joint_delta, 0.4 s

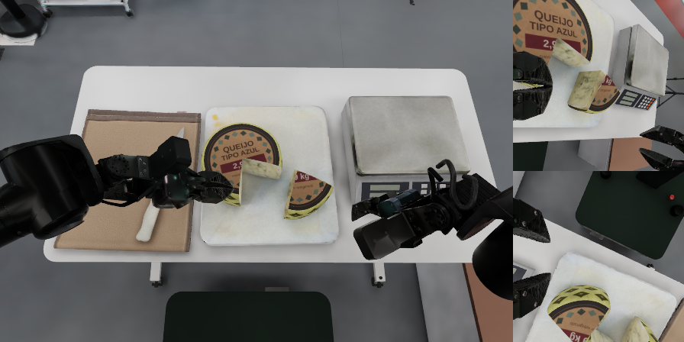R joints -74 -85 87 -141 -2 27 64, 318 -229 183, 6 24 -97, 89 43 16, 42. L joints -62 64 -74 -124 55 37 -23, 400 49 184, 17 -72 -67, -97 -23 1, 0. Camera 170 -9 866, 37 0 -93, 2 -100 1

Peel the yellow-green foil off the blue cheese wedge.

R505517509464534541501501 L499501501500500499500500
